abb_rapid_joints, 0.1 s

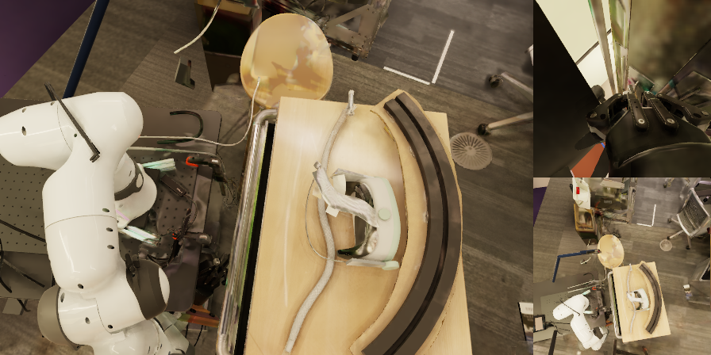R joints -68 95 -3 -91 59 54 48, 270 -119 -185, 55 58 60, 74 1 -68, 14. Camera 405 -335 806, -5 43 -90, 99 11 0
MoveAbsJ [-68.2,95.0,-2.9,-91.2,59.3,53.8,48.2], vmax, fine, tool0;
g_MoveTo 14.4;

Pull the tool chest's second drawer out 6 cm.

MoveAbsJ [-68.3,95.0,-3.0,-91.2,59.6,54.6,48.4], vmax, fine, tool0;
g_MoveTo 20.9;
